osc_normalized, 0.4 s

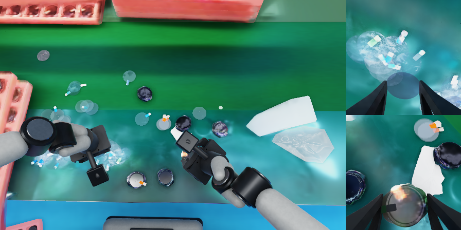R 393 -152 50, 35 50 -79, 82 -57 0, 52. L 404 111 52, 0 1 -100, -41 91 1, 39. Camera 257 -121 794, 32 2 -95, 1 -100 -2

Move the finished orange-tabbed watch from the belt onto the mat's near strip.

[-0.094, -0.029, -0.042, -0.003, 0.002, 0.031, 0.08, 0.055, 0.132, 0.001, 0.008, -0.002, -0.061, 0.26]
